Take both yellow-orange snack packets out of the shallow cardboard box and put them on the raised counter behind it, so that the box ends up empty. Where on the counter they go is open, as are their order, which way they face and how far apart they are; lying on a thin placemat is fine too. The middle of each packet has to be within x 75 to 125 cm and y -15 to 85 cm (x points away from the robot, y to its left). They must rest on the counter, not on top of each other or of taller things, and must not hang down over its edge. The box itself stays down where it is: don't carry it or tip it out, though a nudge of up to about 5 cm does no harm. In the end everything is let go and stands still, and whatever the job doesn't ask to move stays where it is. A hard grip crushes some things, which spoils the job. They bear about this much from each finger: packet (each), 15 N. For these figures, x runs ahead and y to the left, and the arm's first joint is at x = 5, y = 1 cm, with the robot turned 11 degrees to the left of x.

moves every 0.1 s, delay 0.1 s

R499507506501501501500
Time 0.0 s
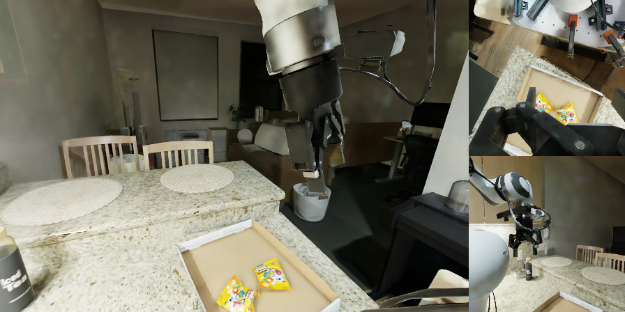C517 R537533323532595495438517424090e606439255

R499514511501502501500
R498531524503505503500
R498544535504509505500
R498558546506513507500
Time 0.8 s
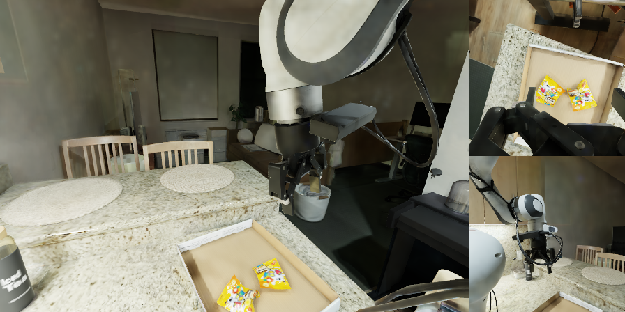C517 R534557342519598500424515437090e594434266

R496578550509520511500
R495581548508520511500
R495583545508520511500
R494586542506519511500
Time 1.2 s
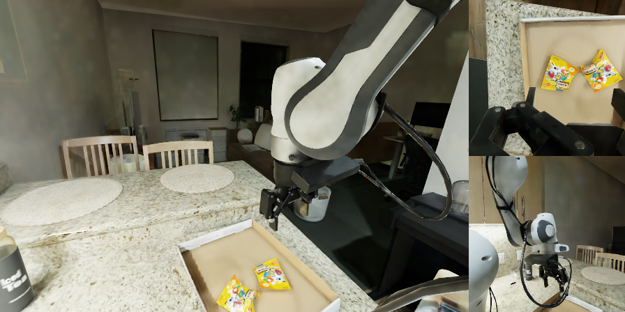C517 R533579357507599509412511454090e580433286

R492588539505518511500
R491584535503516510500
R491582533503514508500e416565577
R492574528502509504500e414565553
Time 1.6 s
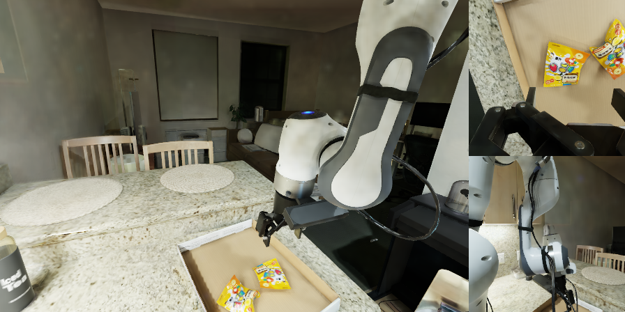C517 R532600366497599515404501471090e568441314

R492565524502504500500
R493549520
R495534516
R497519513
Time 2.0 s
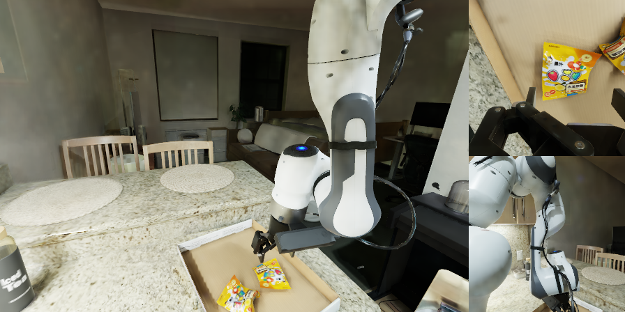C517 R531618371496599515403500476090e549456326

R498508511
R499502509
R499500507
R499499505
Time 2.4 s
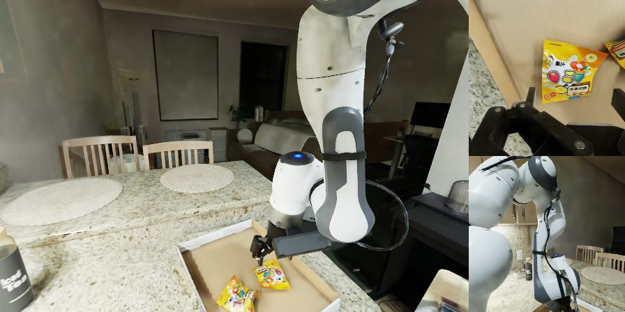C517 R531621372496599516403500475090e544460328

R499500504
R499500503
R499501502
hold
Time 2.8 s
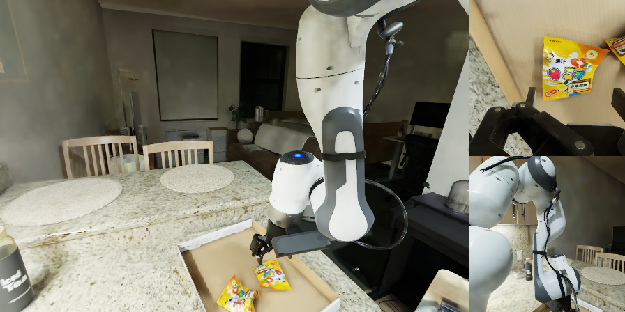C517 R530621373496599517403500476090e544460328

hold
hold
hold
hold
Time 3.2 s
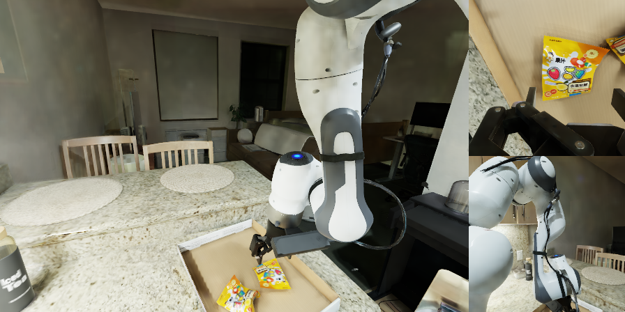C517 R530621374496598517403500476090e543461328

hold
R499507501
R499514503
R498523505
R498531506
R497533507
R498533507
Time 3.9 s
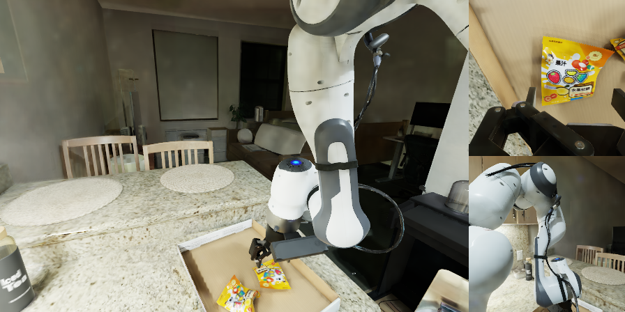C517 R530627374496599517403500476090e540466330

R498530506
R498526506
R497522505
R497518504
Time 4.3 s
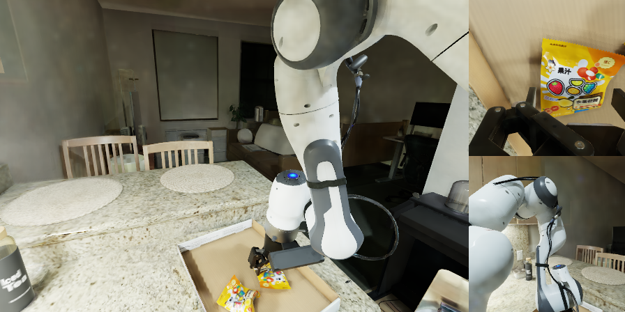C517 R530635376496599517403501476090e535475333

R497513503e499511507
R497510501e501508506
R497507499
R499504499
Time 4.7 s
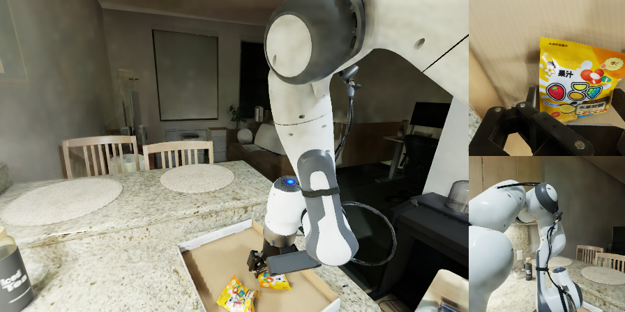C517 R529638377497598518403501478090e533478334

R500502499
hold
hold
R500501499499498501491
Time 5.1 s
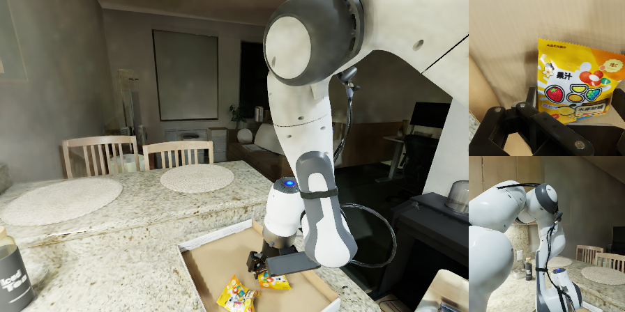C517 R529639377497598518403501478090e533479334

R500501499499499501491
R501500500499499500492
hold
hold
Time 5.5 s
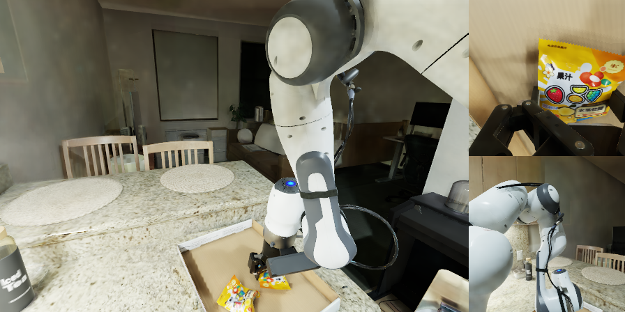C517 R529639377496598517403500476081e534479335

hold
hold
hold
hold
hold
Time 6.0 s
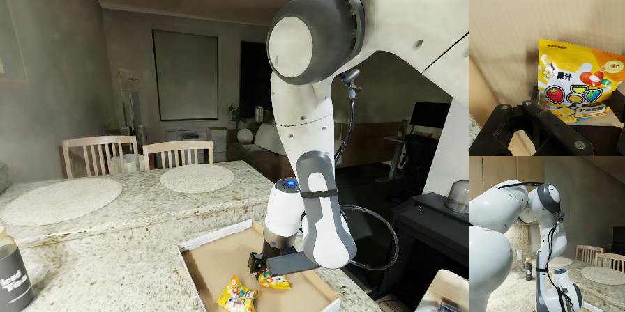C517 R529639377496599517403500476081e535479335

R500493500
R500486499
R500472500
R500460498
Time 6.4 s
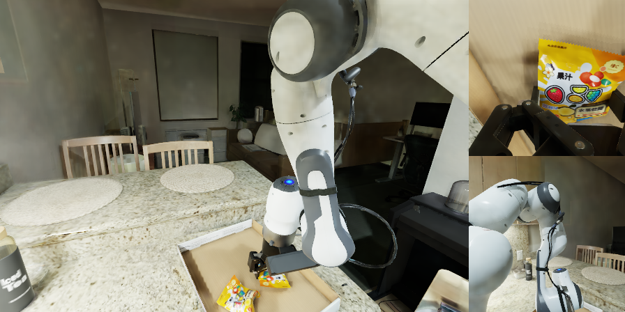C517 R529638378497598517403501476081e536477335

R498447506499498501500
R497438513499497501500
R494445528500496501500
R493454539500496501500
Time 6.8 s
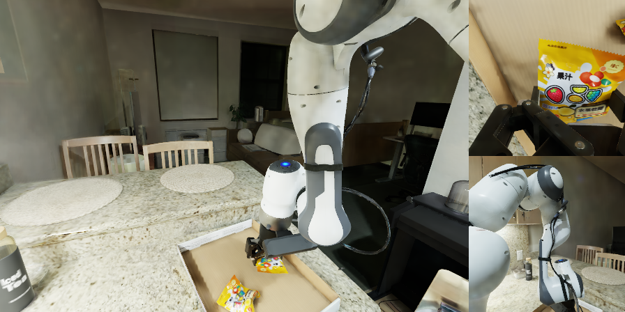C517 R527627382497599517403501475081e546466335

R493471539500496501500
R490486537500496501500
R490497526500497501500
R489503517
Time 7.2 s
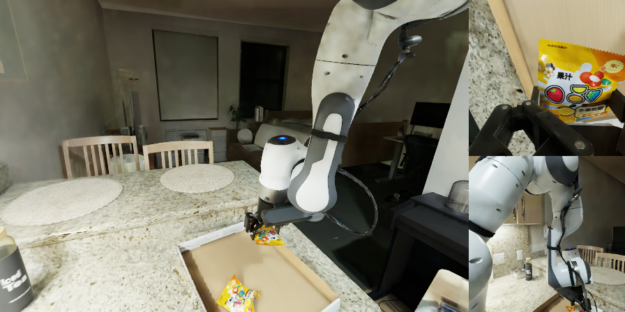C517 R526615394496598517404501472081e563458338

R490507507
R491509502
R494510499
R495509499
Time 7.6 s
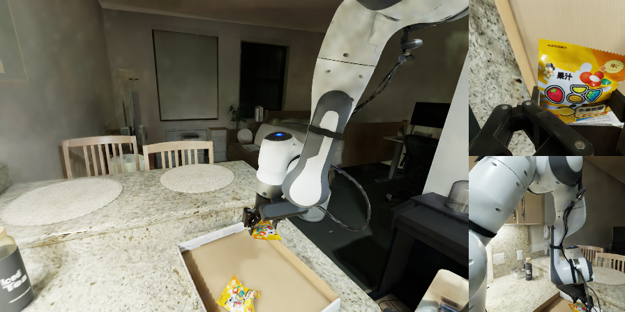C517 R524614398496598518404501471081e565459340

R496509499
R496508499
R496507499
R496505500
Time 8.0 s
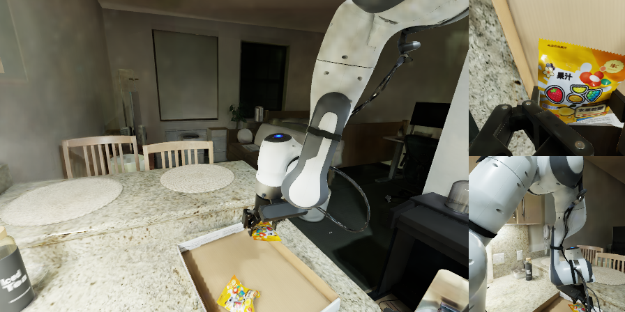C517 R524616397496599517404501471081e565460340

R496503500
R497500500
R498499500
hold
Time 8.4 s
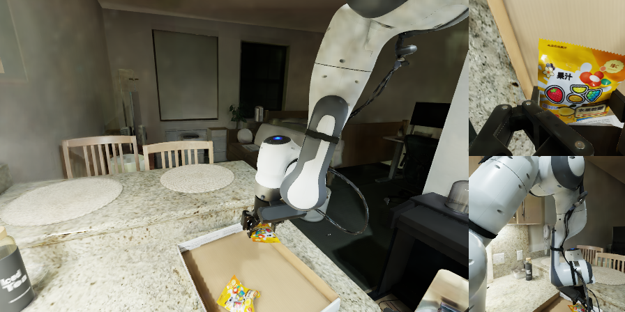C517 R523617397496599516404501471081e565461341

hold
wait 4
R502499500
R500494506
R498488511
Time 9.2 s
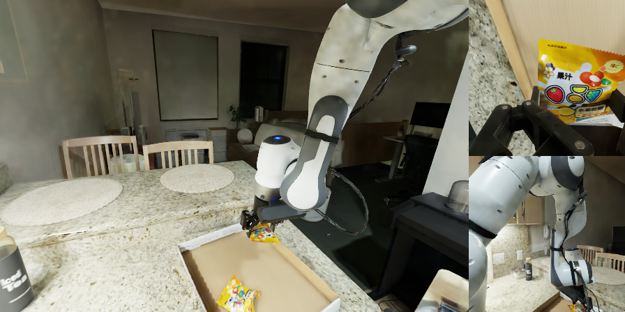C517 R523617397495598517404500471081e565461341

R494476525
R492465536
R489456553
R487451565
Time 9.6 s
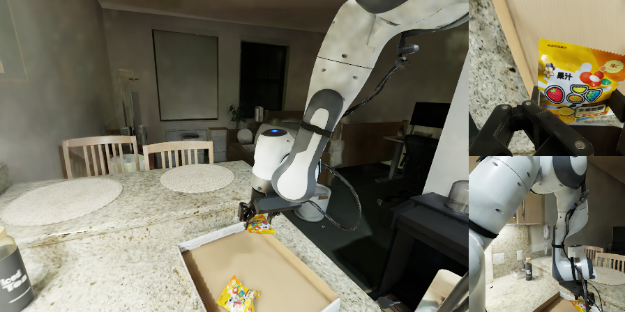C517 R520611405494598517404499471081e568460341

R483457574
R480465580500500500500
R477480583
R475493585
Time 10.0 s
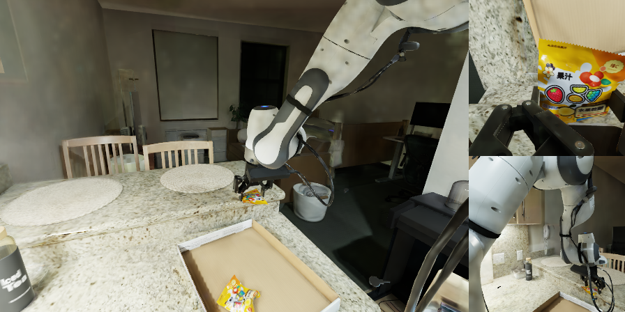C517 R516597426495598519404501471081e572460343

R476504584
R476510582
R478517575
R479521568
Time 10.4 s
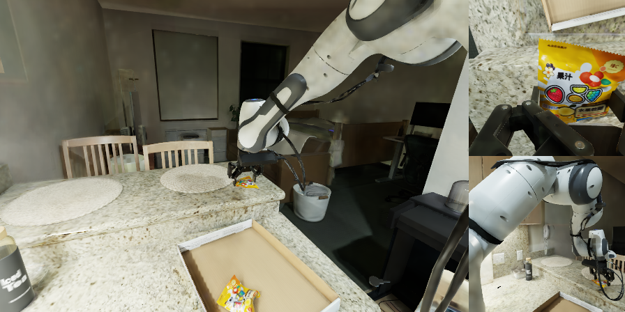C517 R510594448495598519405501470081e570472351

R483529554
R487535544
R493536532
R498534524
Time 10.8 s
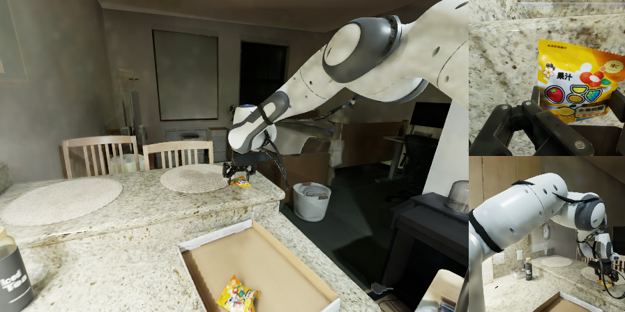C517 R504601461494598518405500470081e566488358

R502525518
R504517514
R505508511
R506503509
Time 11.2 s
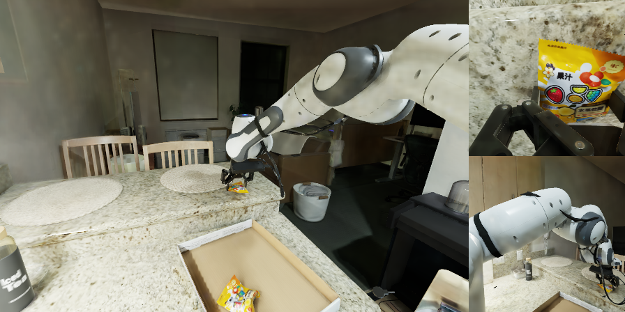C517 R503609465493598518405499470081e564498360

R507500507
R507500506
R506500505
R504501503
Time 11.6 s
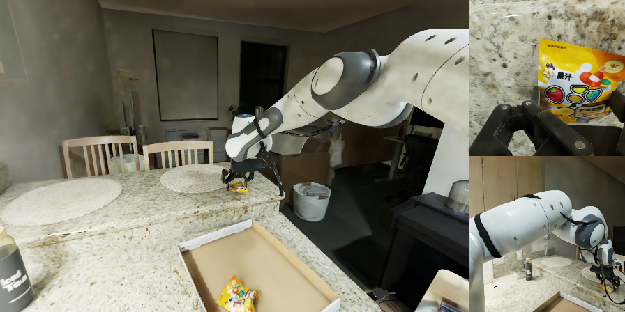C517 R503609466494598518404499470081e564500360

R502502501
hold
hold
hold
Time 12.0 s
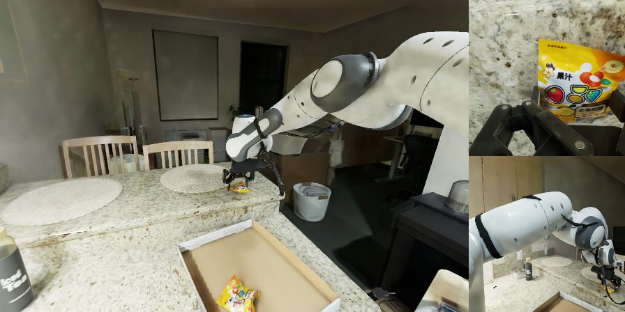C517 R504610467494598518404500471081e563501360

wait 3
R500499500501500500509
R500499500501500500509
R500499500501500500508
hold
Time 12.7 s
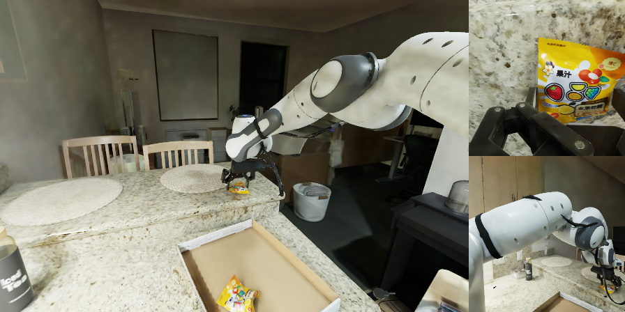C517 R504610467495598518404500471090e563501360

hold
hold
hold
hold
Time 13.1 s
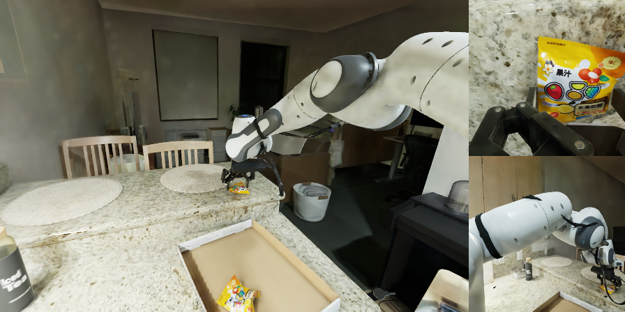C517 R504610467494598518404500471090e563501360

R501500498
R501500498
R502491496
R503481495
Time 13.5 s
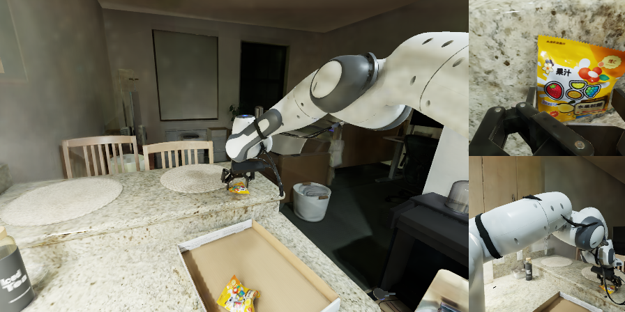C517 R504610467494598519404500471090e563500360

R504464484
R506451473
R508458447498497500500
R510469423498493500500
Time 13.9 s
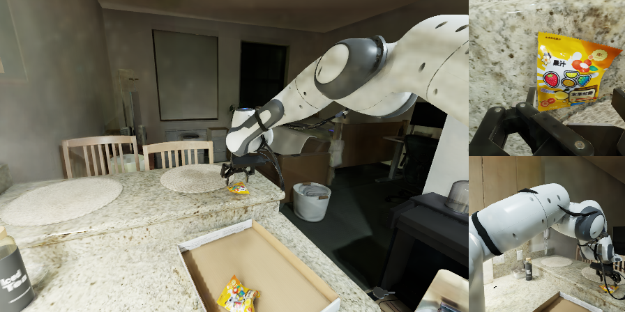C517 R503601465494598520405501469090e565492358

R510484403497488500500
R511494392497484499500
R512500387497479498500
R511500389498476499500
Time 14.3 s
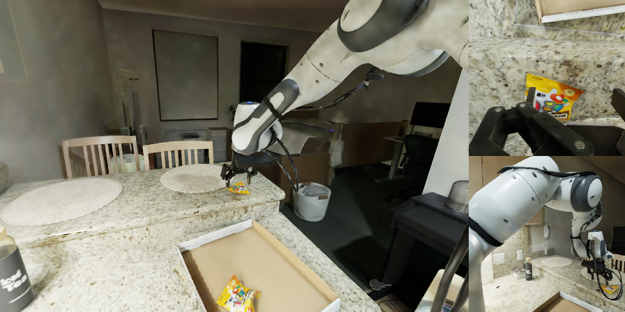C517 R504597443492598518409500459090e569473351

R509501394499473499500
R507502398500471499500
R504507402501470499500
R500510405501470500500
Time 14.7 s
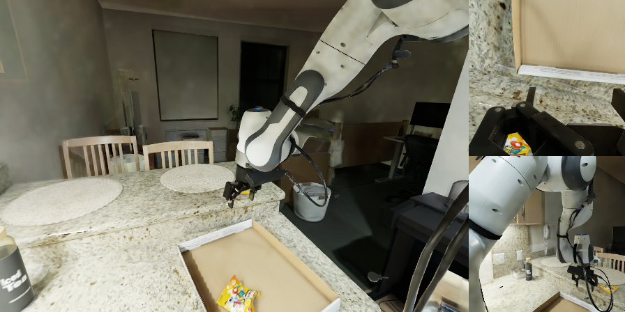C517 R507601412489599513421500438090e572460343

R497515409501471500500
R494518412501471500500
R492521416501473500500
R490523419501476500500
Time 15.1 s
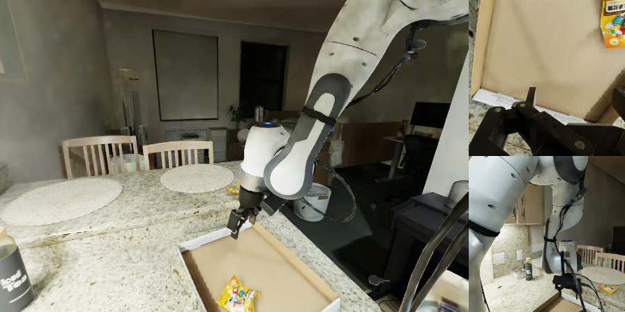C517 R507608384486599509442499419090e570456338

R488527430502482500500e443506480
R486531441502487501500e428514475
R484534460502492501500
R483538473501495500500
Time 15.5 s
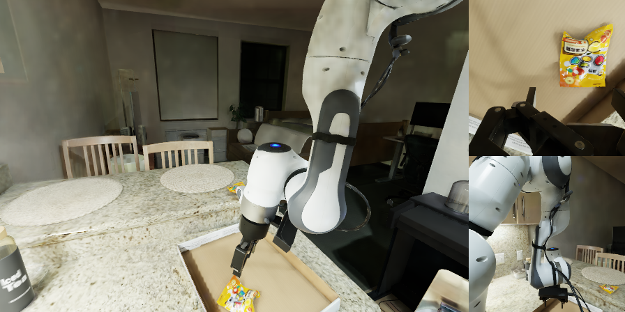C517 R507617362484599507457499410090e556457333

R485535487501497500500
R487531498
R487523505
R487516506
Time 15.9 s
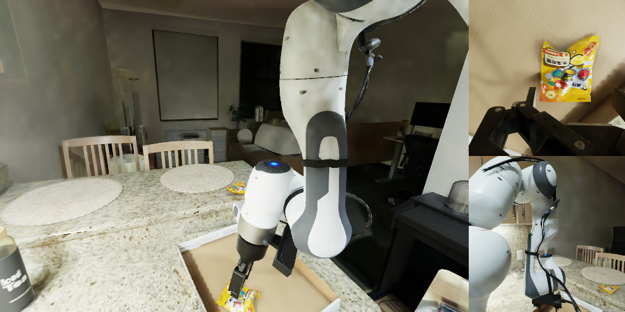C517 R506624356485599507459500409090e542462328

R487512505
R487509504
R487508502
R487508502
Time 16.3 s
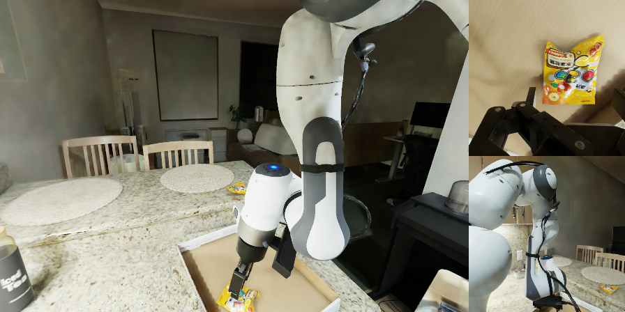C517 R506625357484599507459500409090e540465329

R489508500
R492507499
R495505499
R498502499
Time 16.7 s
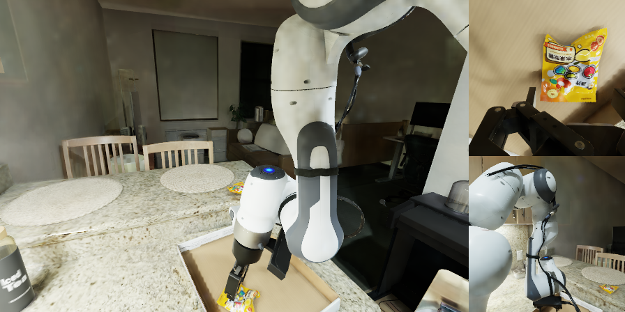C517 R503627357484598507460501408090e539466329

hold
R501498500
R501497500
R501497500
R501498500
R501498500
R501497500
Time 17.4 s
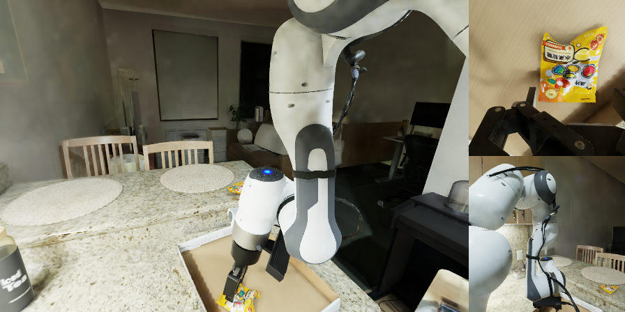C517 R502628357484598507460500408090e538467329

R501498500
R501498500
R501498500
R501498499
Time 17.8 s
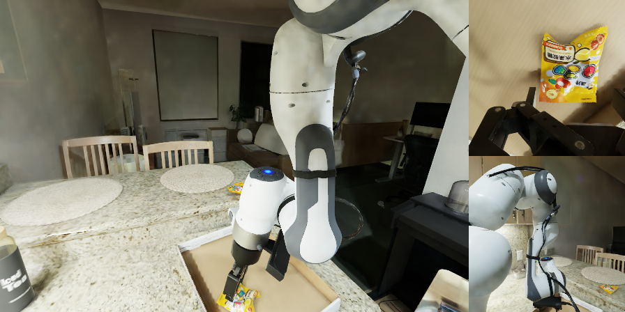C517 R502628358484598507459500409090e539467330

R501498499
R501498499
R502499498
R502499498
R502500498
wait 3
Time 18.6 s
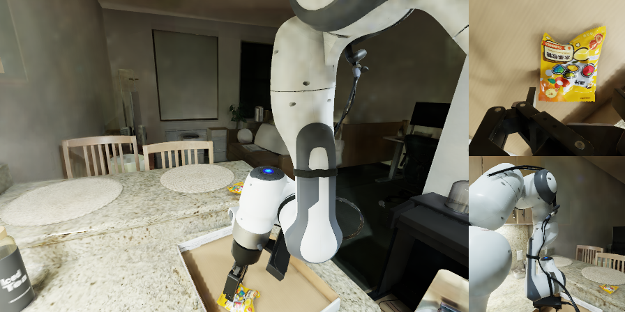C517 R503628357484598507459500409090e539467330

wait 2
R500507501
R499513501
R498521502
R496527503
R494530505
R493531507
R493528508
